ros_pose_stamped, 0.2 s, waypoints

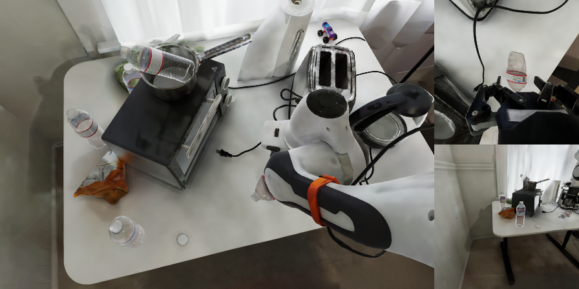R 528 22 109, 1 1 -100, -95 -31 -1, 88. Camera 322 268 856, 40 -10 -91, -26 -97 0
pose: {position: {x: 0.5283, y: 0.0217, z: 0.1086}, orientation: {x: -0.810, y: 0.586, z: -0.001, w: 0.004}}
gripper: {position: 0.0880}

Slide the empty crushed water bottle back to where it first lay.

pose: {position: {x: 0.5194, y: 0.0168, z: 0.1087}, orientation: {x: -0.815, y: 0.579, z: 0.000, w: -0.002}}
gripper: {position: 0.0879}
